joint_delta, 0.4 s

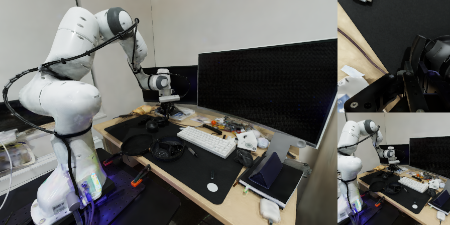R joints 18 32 -10 -110 5 142 -47, 622 84 63, 0 -2 -100, -77 64 -2, 11. Camera -133 -500 444, 75 56 -34, 59 -81 -4

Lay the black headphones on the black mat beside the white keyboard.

R489520511507520512492489
